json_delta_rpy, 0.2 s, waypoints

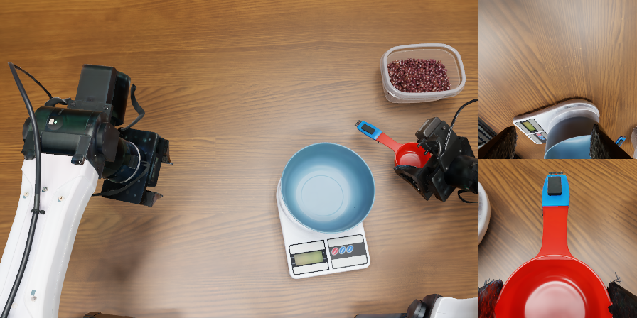R 308 -282 79, 51 51 -70, 73 -69 4, 63. L 250 167 209, 8 -29 -95, 96 -25 16, 48. Camera 33 42 912, 33 0 -95, -4 -100 -1

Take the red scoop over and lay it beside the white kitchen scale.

{"right": {"position": {"x": -11.9, "y": -0.4, "z": -28.2}, "rotation": {"roll": 1.3, "pitch": 2.9, "yaw": -0.9}, "grip": 0.63}, "left": {"position": {"x": 0.1, "y": 0.0, "z": 0.1}, "rotation": {"roll": 0.1, "pitch": 0.0, "yaw": 0.1}}}
